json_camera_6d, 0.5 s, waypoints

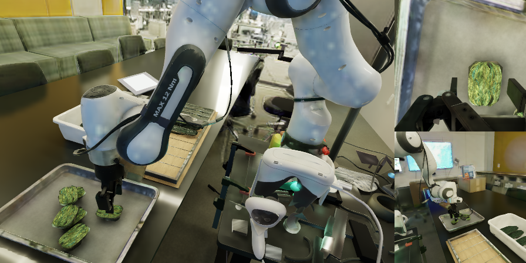R -243 204 645, -11 84 52, -3 52 -85, 65. Camera 586, 12 -86 -50
{"arm": {"position": [-0.243, 0.204, 0.645], "rotation": [0.993, 0.114, 0.031, -0.034, 0.523, -0.852], "gripper": 0.065}}

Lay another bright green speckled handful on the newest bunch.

{"arm": {"position": [-0.259, 0.233, 0.656], "rotation": [0.992, 0.120, 0.035, -0.030, 0.501, -0.865], "gripper": 0.064}}
